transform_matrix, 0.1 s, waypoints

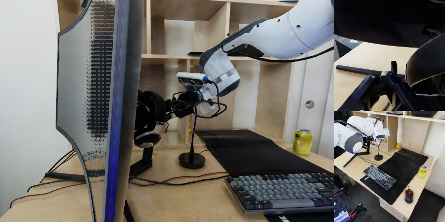R 657 318 234, -41 84 -36, 88 47 9, 52. Camera 126 383 343, 97 -15 -17, -16 -99 0
matrix: -0.242 0.879 -0.411 0.657 0.279 0.469 0.838 0.318 0.929 0.088 -0.359 0.234; gripper: 0.052

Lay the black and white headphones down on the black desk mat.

matrix: -0.247 0.875 -0.416 0.654 0.294 0.477 0.828 0.330 0.923 0.083 -0.375 0.219; gripper: 0.009
